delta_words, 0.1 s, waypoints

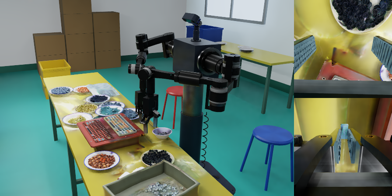R -33 803 1775, -4 100 4, -88 -1 -48, 10. L 20 746 1511, 0 100 -1, -59 0 -81, 83. Camera 899, 0 34 94, 100 0 0

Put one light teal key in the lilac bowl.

R right 119 down 13 near 46 tipnear 6 ccw 10 tipright 5 close 3 L near 1 tipaway 0 open 1
